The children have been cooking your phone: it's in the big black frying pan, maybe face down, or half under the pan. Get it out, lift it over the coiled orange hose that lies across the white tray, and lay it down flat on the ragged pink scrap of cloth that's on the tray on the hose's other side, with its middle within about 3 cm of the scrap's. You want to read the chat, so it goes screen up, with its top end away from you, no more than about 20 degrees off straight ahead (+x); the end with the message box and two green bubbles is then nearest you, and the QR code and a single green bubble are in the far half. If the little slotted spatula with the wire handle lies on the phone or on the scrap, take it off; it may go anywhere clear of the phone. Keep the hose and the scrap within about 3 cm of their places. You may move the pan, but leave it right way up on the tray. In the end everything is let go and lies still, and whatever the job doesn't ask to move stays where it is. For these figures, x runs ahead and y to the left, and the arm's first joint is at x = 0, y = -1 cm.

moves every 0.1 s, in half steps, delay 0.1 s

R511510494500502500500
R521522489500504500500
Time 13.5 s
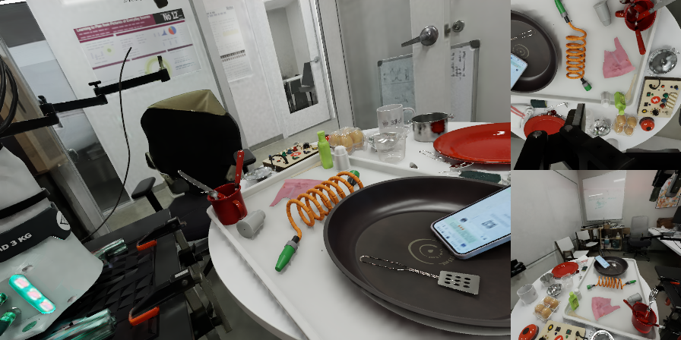C520 R474462379519598510445502583088e358407311

R539540479501510499500
R557556468501514496500
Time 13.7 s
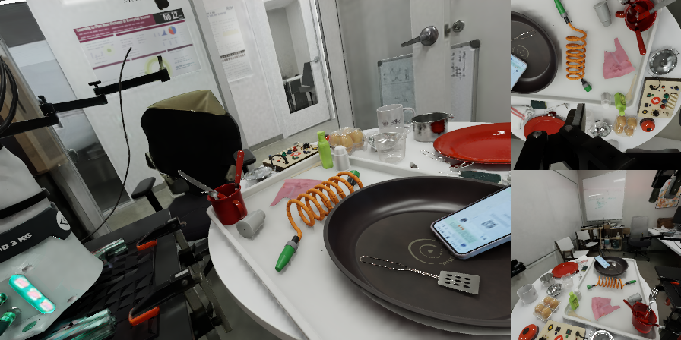C520 R475464379519598510445502584088e359406311

R565564462501516496500
R568568459498516496500
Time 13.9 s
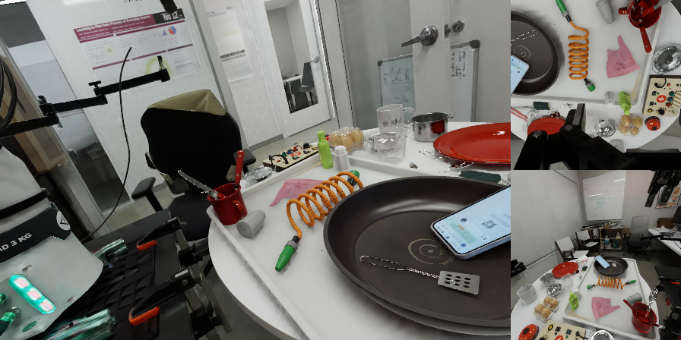C520 R480468377520597511449501586088e360405313

R569568458498516496500
R571568459498516496500
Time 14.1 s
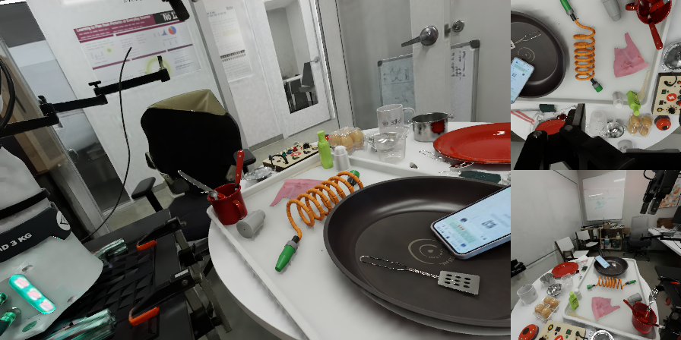C520 R484473374521597510452502587088e362404315

R554550468498512496500
R554550468498514496500
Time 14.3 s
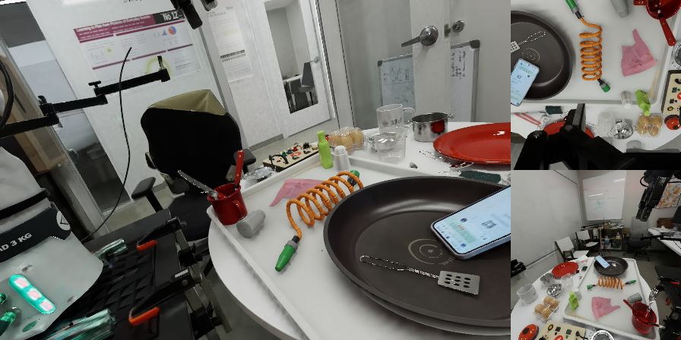C520 R489478372522597509454502589088e365402317

R558552467498514496500
R564560461500516494500
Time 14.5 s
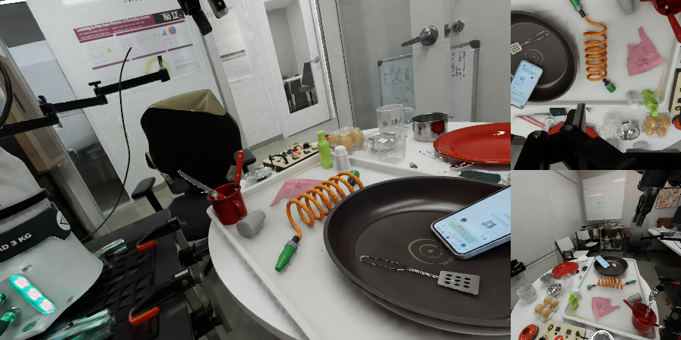C520 R493482370523597509458502591088e369400319

R551548465498514496500
R554552465498514496500
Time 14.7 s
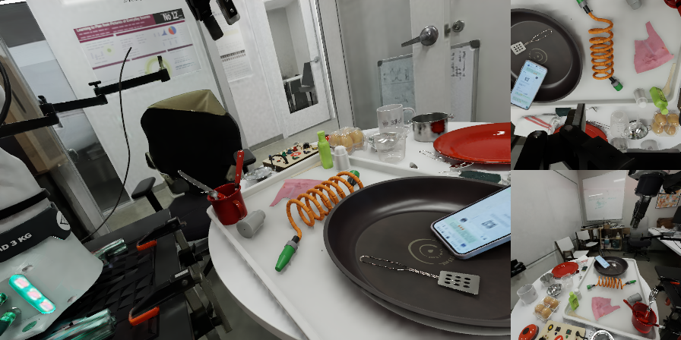C520 R496486368523597508460502591088e371399320

R557554465498516496500
R565560462498518496500
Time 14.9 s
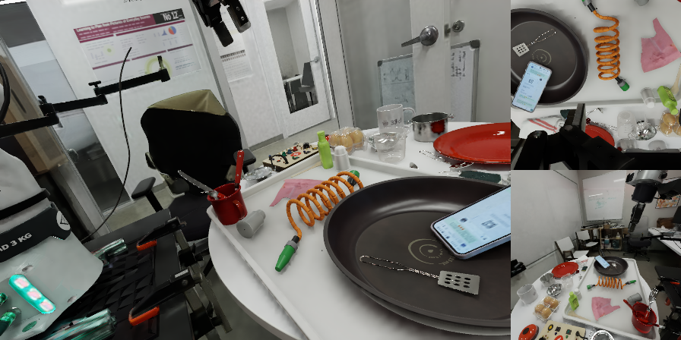C520 R500489366524597508462502593088e375398322

R551550468500514497500
R555552467500514497500
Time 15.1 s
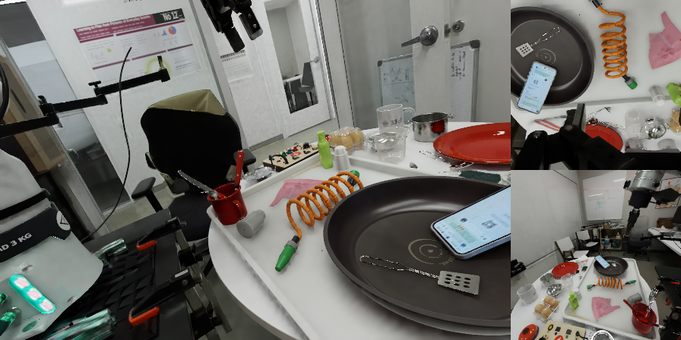C520 R504494364525597507466502594088e379397323

R560554465498514496500
R566560461498516496500
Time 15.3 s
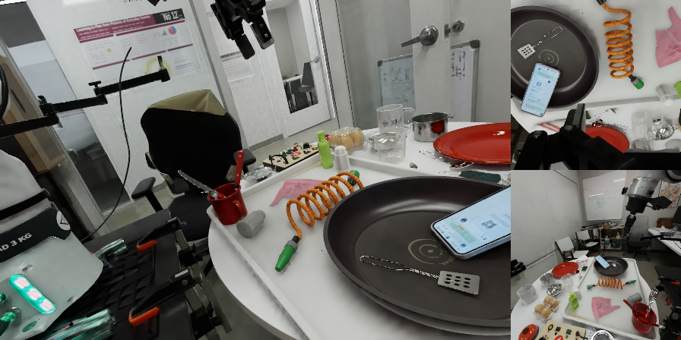C520 R507497362526596507468501595088e383396325

R554548468498514496500
R557550468498514496500
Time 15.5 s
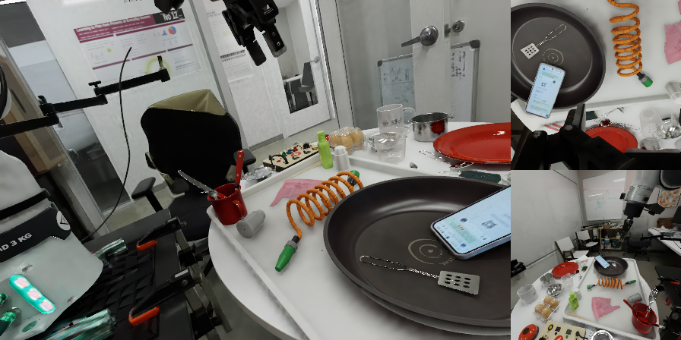C520 R510502359526596506472502596088e388395326

R564550466498514496500
R572556463498516496500
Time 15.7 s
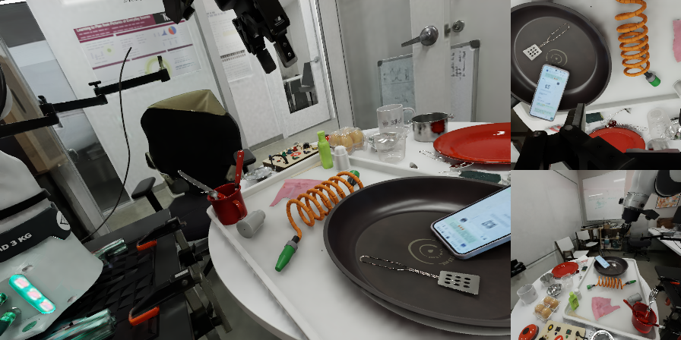C520 R514506357527596506474502597088e393395328

R561544469498514496500
R565548468498514496500
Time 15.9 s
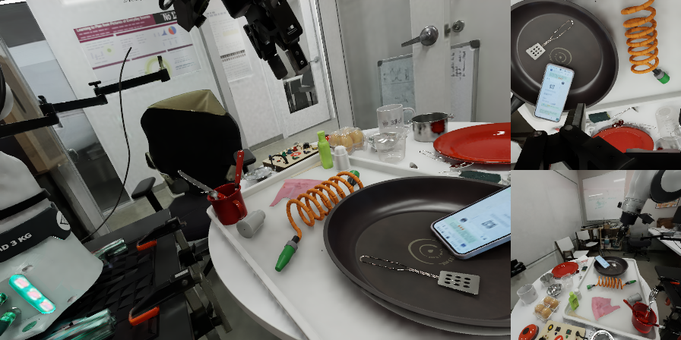C520 R518510355528596505478502597088e398395329

R568552468498514496500
R574558462498516496500
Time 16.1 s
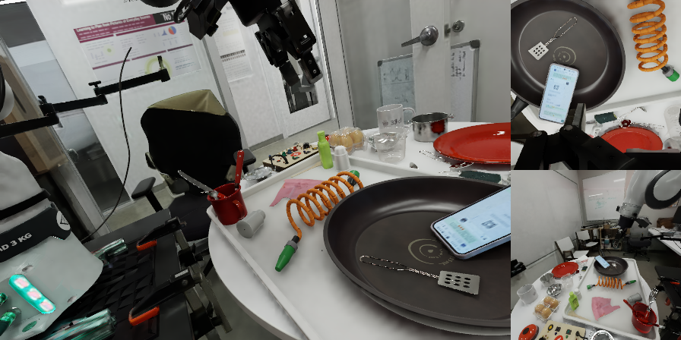C520 R521513353529596504480502598088e403395330

R561546469500514497500
R565550468500514497500
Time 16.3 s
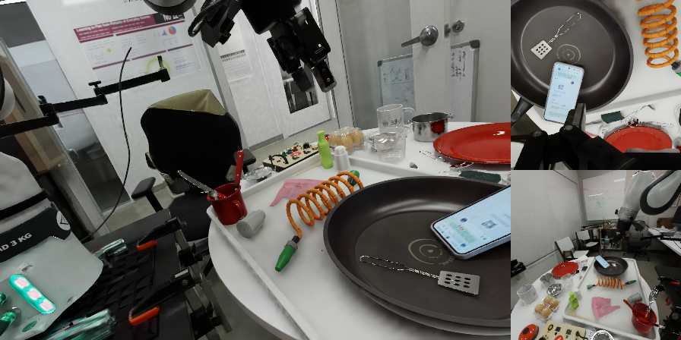C520 R525518351530595503484502599088e409396331

R568552468500514494500
R575560463500516494500
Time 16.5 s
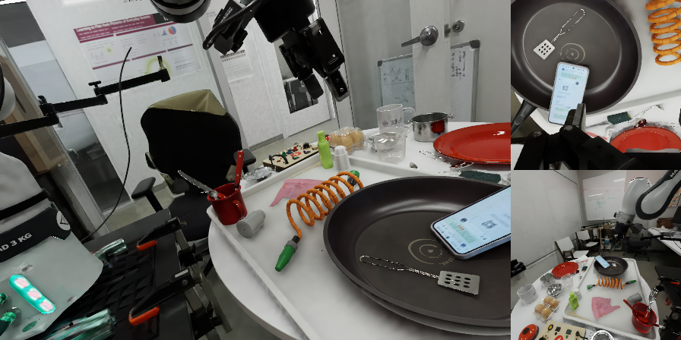C520 R529521349531595503487501599088e414397332

R561548469498512496500
R564552469500514497500
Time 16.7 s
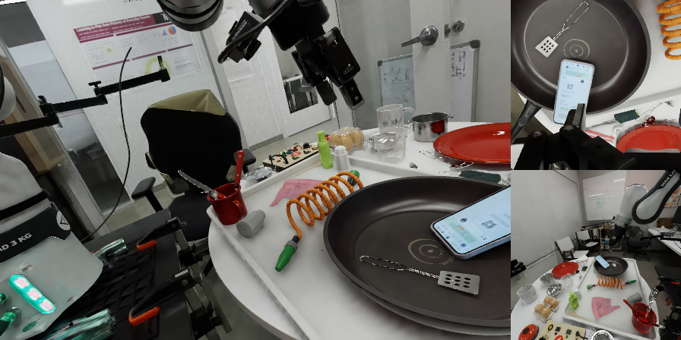C520 R533525347531595502490501599088e420398333

R568554468500514494500
R575560463500516494500
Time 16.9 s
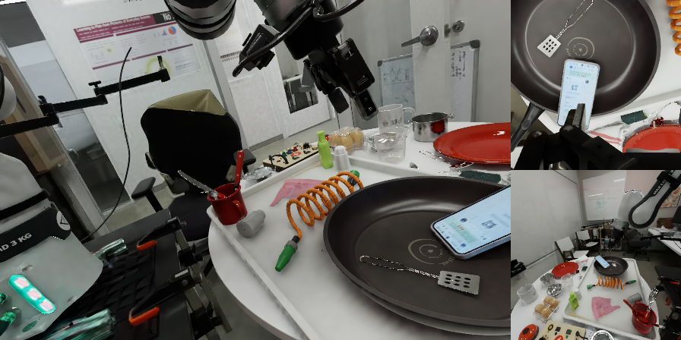C520 R536529345532595501493501600088e425400334

R561550469501514496500
R564554469501514496500
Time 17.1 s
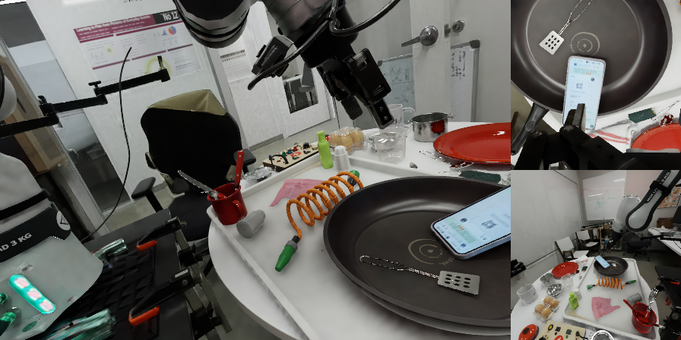C520 R540533342533594500496502600088e431402334

R568556468501516496500
R575560466503516494500
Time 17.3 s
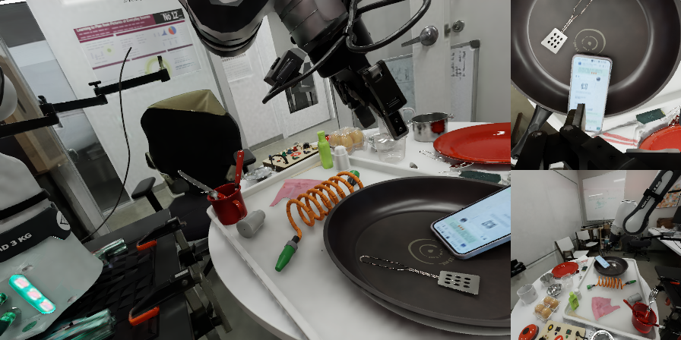C520 R544537340534594499498502600088e436405335

R563550474501514496500
R564554472501514496500
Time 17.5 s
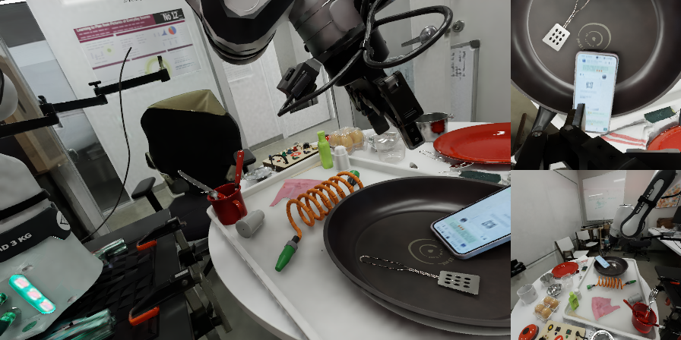C520 R548541338534594498501502600088e441408335

R567558472501514496500
R572564469503514494500
